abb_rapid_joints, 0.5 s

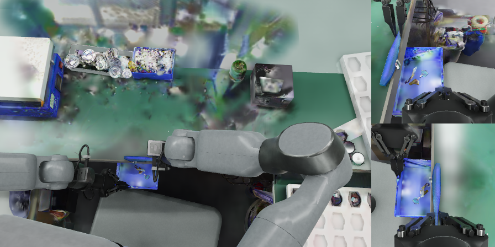R joints 23 65 -103 100 55 -27 -10, 351 15 11, 2 32 -95, 97 21 9, 11. L joints 20 -33 74 -99 -30 8 8, 248 87 -51, 12 -63 -77, -98 -19 0, 2. Camera 132 -136 1184, 30 7 -95, 23 -97 0
T_ROB_R: MoveAbsJ [23.5,64.6,-103.1,100.1,54.5,-26.9,-10.1], vmax, fine, tool0;
T_ROB_R: g_MoveTo 11.1;
T_ROB_L: MoveAbsJ [20.0,-32.9,73.9,-99.3,-29.7,7.5,8.1], vmax, fine, tool0;
T_ROB_L: g_MoveTo 2.5;

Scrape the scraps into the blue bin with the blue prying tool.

T_ROB_R: MoveAbsJ [28.9,66.0,-105.3,102.5,58.6,-26.9,-10.0], vmax, fine, tool0;
T_ROB_R: g_MoveTo 0.0;
T_ROB_L: g_MoveTo 0.0;
